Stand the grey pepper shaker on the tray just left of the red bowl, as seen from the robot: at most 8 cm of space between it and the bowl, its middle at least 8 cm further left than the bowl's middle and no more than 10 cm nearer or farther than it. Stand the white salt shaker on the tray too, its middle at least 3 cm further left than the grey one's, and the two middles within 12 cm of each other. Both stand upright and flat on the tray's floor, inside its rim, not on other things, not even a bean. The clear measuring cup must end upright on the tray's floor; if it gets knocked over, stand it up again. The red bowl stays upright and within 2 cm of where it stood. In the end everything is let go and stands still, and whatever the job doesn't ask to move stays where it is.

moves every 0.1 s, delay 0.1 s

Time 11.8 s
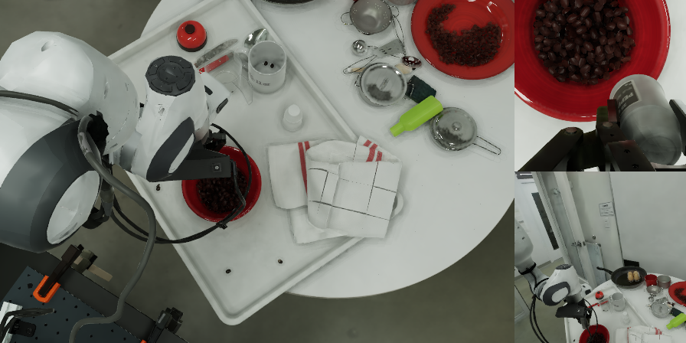C573 R470779344500600500400500492036e441620290

R471496530500494500490
R471508529500494500490
R474522527499494500490
R483523519499495501490
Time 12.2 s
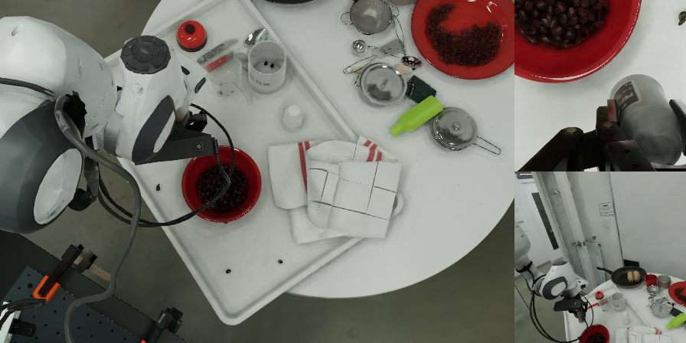C573 R460780352501600500401501485036e438622294

R491534513499496501490
R498537510
R501537509501498500490
R502530509
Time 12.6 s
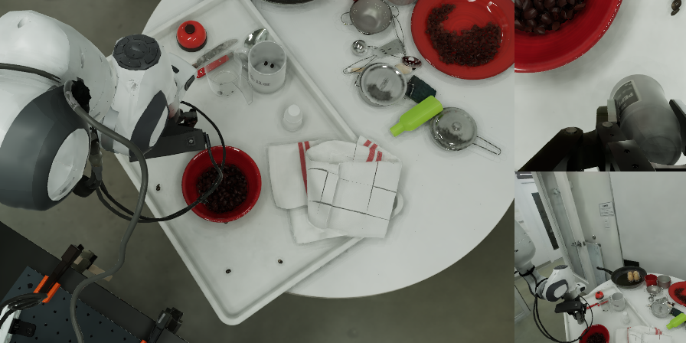C573 R457789354500600498402499482036e437628299

R502526509
R502521508
R502517508
R502515508
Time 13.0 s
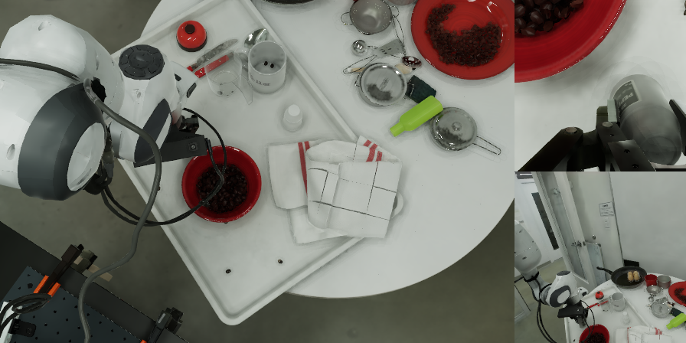C573 R457797354500600498402499481036e439635302

R502512508
R502509507
R502509507
R502508506
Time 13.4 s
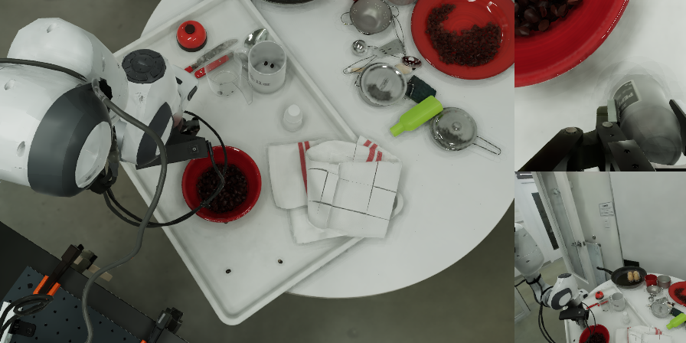C573 R457800354500600498402499481036e439638304

R502509506
R502507506
R502505506
R502502506
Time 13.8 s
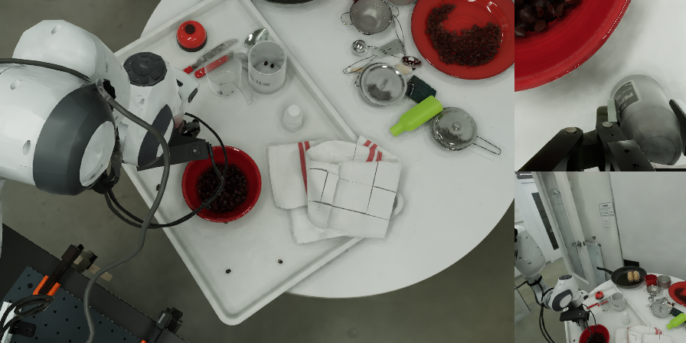C573 R457802354500600498402499481036e439639305

R502502506
R502502505
R502502505
R501502504
R501502503
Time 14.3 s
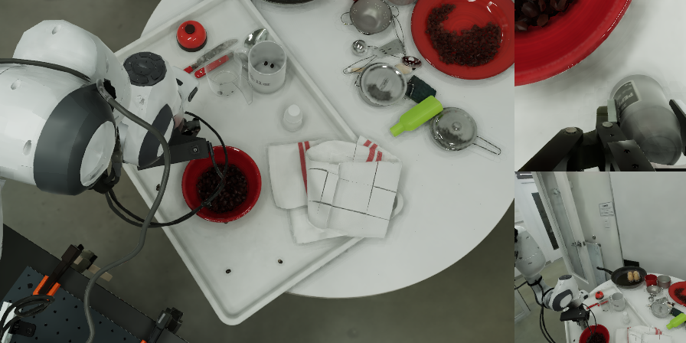C573 R457802355500600499402500480036e440640305

R501502501
R501502501
R500502500
R500502500
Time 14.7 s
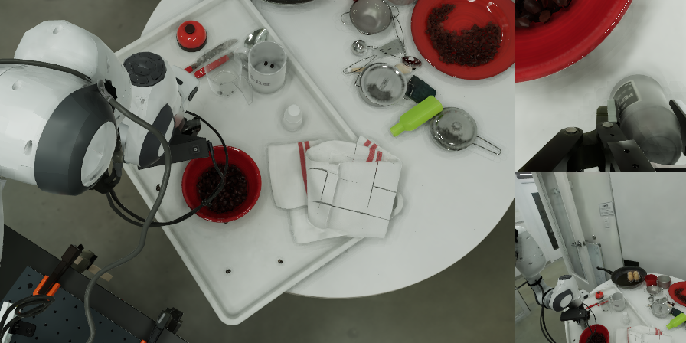C573 R458802356500600500402500481036e440640305

R499502500
R499502500
R499501500500500501528
R499500500500500501528
R499500500500500501528
R499498500500500500520
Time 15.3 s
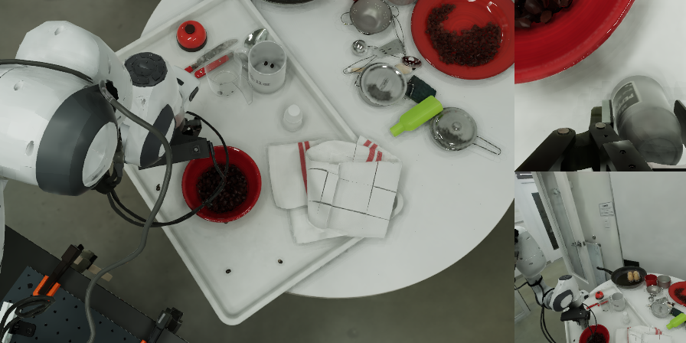C573 R458803356500600500402500481052e440640305

R498496500500500500512
R498493500
R498481500
R498469500
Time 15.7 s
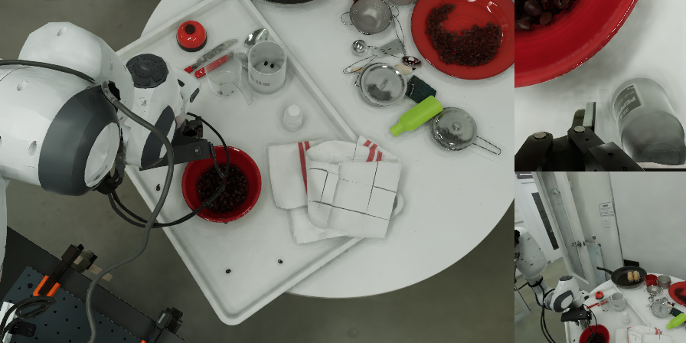C573 R458803356500600500402500481064e440640305

R499448500
R499429498
R505422494498499501519
R511421491497499502519
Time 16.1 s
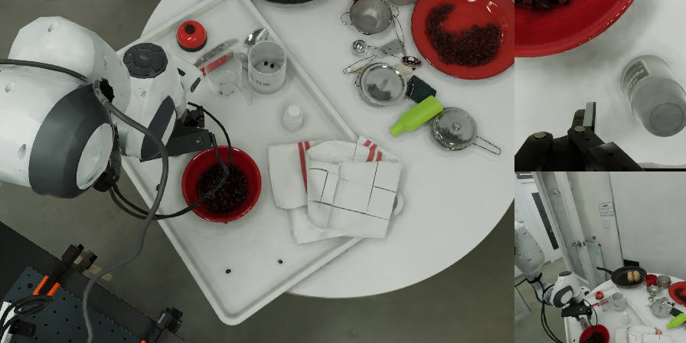C573 R460792360502600502402502481067e440634301

R522439490497499502516
R531458490497499502508
R530475490498498502500
R532486494498497502500
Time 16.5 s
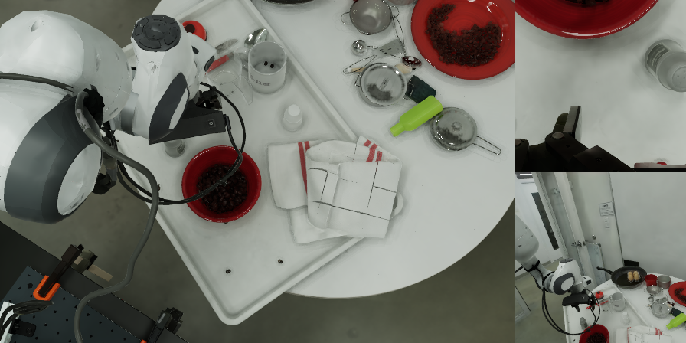C573 R470779361502600502401502483083e442625295

R534491500498497502500
R537492506498497502500
R540494509498497502500
R541496511498496503500
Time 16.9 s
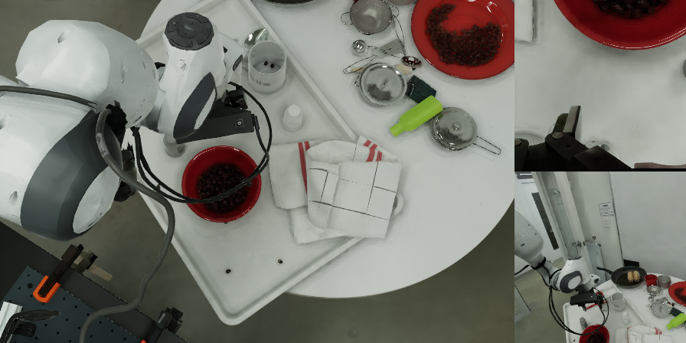C573 R483777361502600502401503484083e447627293

R542498511498496503500
R542498512498496503500
R542498513498497503500
R541498514499497503500
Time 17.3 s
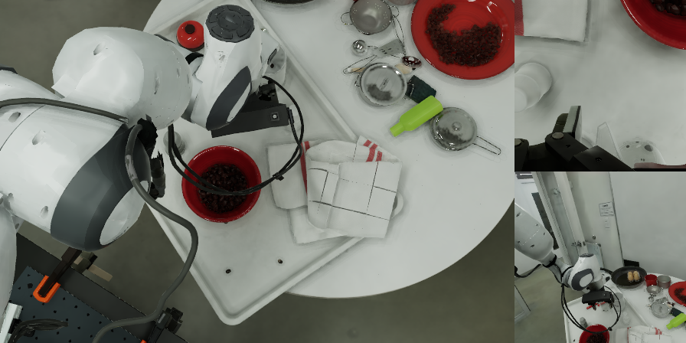C573 R498777364502600501401502483083e453631293

R541498515499497503500
R541498515499497503500
R540498515499497503500
R527497513499496503500
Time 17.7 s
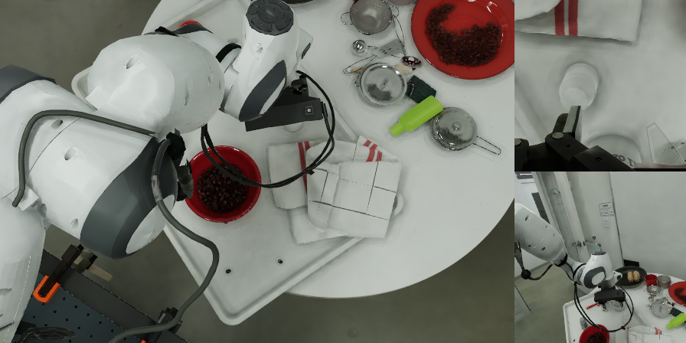C573 R512777367502600501401502484083e458637293

R523499513500496503500
R519501513500496503500
R517501512499497503500
R511500510499497503500
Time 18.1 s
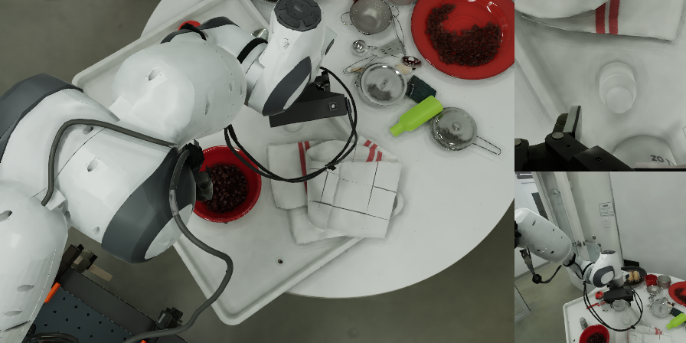C573 R520779369503600501401503483083e462643293

R504503508499497503500
R499505507500496503500
R495507505500496503500
R494506505500496503500
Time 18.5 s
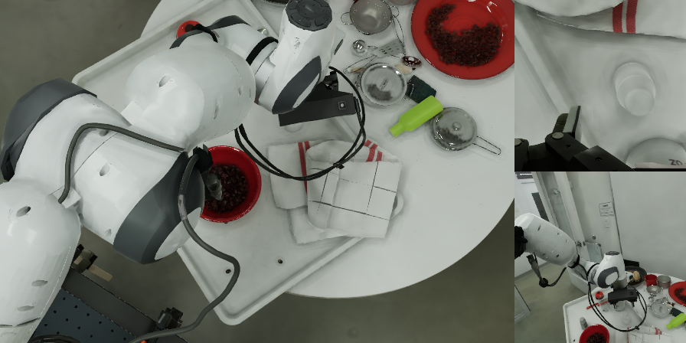C573 R523782370502600500401502483083e463647294

R495505505500497503500
R495503506500497503500
R496503506500497502500
R495501506500497502500
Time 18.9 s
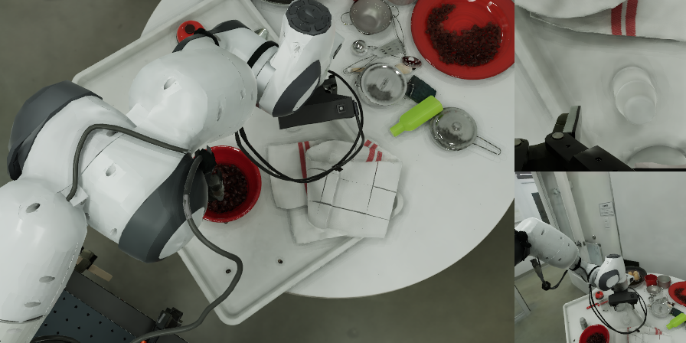C573 R523785369502600500401502483083e464650295

R495498505501497502500
R495496506501497502500
R496494506501497502500
R496493506501497502500
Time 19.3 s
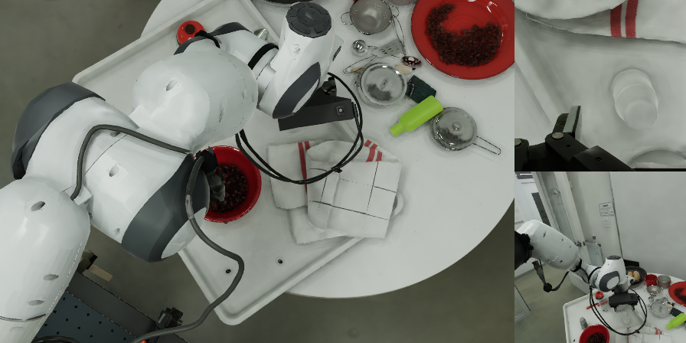C573 R523787369502600500401501483083e464651295

R496493506501497502500
R495493505501497502500
R495494504501497502500
R496495502
R496495500
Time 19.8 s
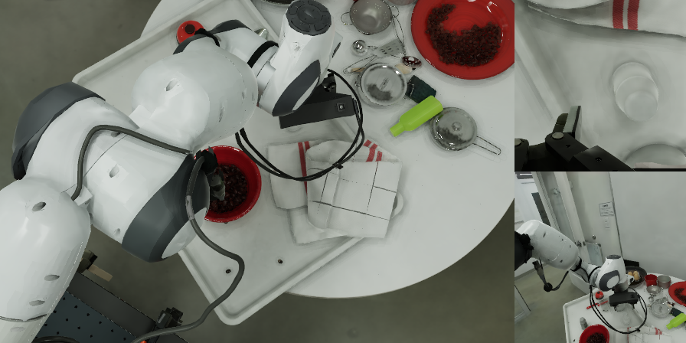C573 R522786371501600501402501480083e464651295

R497496499
R497496498
R498496498
R498497498
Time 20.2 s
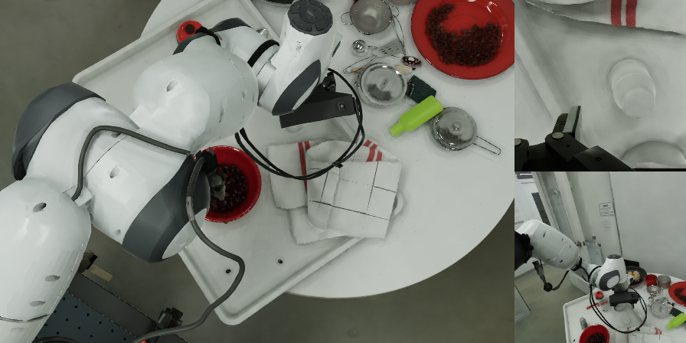C573 R522785371500600501402500480083e464651295

R499498498
R499499498
R499500498
R499500498
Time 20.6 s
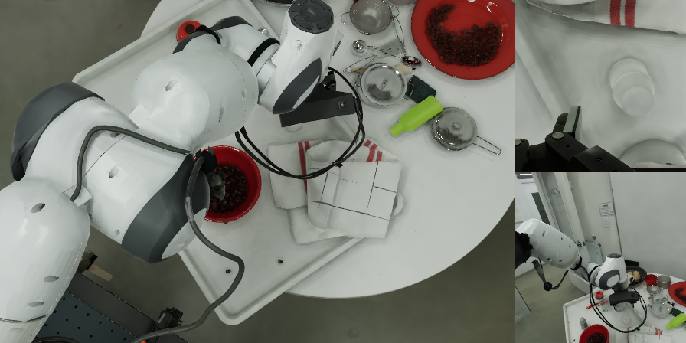C573 R522785371500600501402500480083e464650295

R499500498
R499500498
R499500498
hold
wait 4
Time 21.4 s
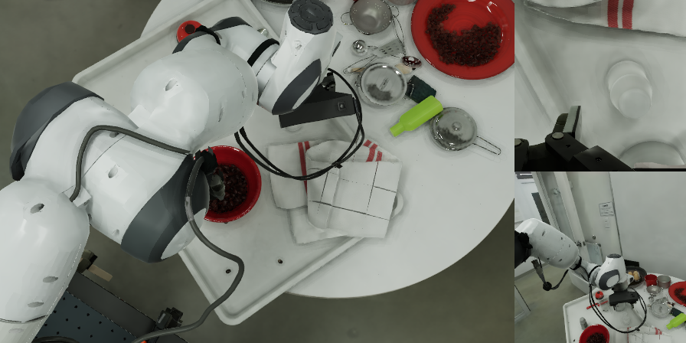C573 R521785371500600500402500480083e464650295

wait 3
R501513503
R501526505
R501537506
R502545507
R505545510
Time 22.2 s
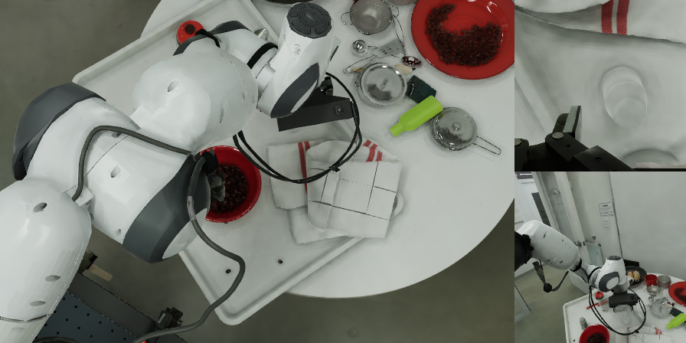C573 R520790369498600499402498480083e465653295

R507542512
R508534513
R509527513
R508519513
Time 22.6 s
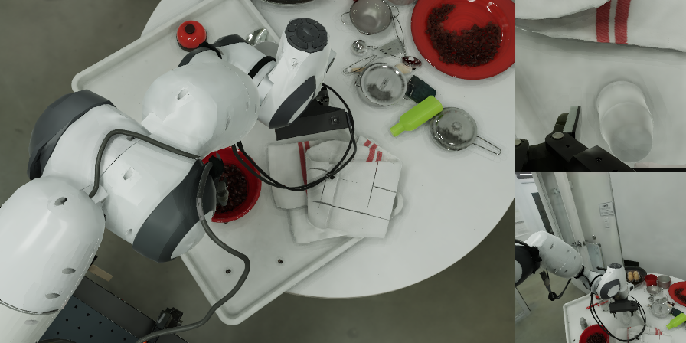C573 R519799369498600499402498480083e465659296

R508514513
R507510512
R507509511
R506509510501500498460
